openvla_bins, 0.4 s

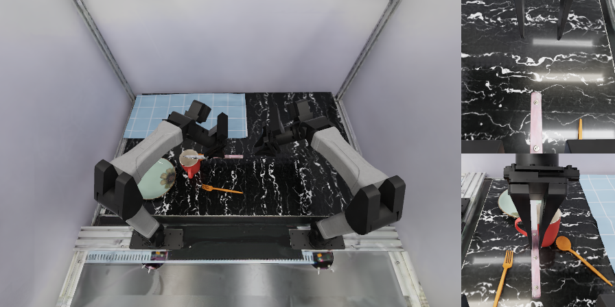R 98 -13 759, -89 22 41, 2 -85 52, 33. L -34 6 796, 73 37 57, 1 84 -55, 9. Camera 853, -1 -51 -86

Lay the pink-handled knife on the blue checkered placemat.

128 128 128 128 127 127 118 128 127 127 128 128 128 0
